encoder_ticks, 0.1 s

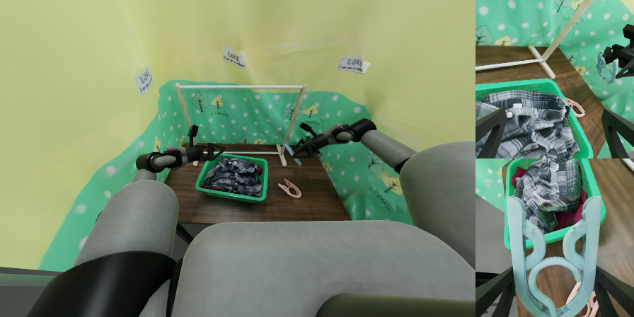R joints -19 58 -12 -104 28 38 -79, 505 -211 246, -1 79 -62, 86 -30 -40, 71. L joints 14 39 19 -134 65 55 -29, 494 141 286, 53 -80 -27, -59 -58 56, 89. Torso joints 697. Base. Camera 63 58 676, 69 -1 -72, -1 -100 0
1832,2705,1909,869,2362,2479,1154,71,2212,2495,2262,523,2785,2676,1721,89,697,0,0,2048

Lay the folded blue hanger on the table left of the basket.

1849,2673,1928,869,2417,2487,1154,67,2200,2485,2216,553,2766,2625,1653,89,697,0,0,2048
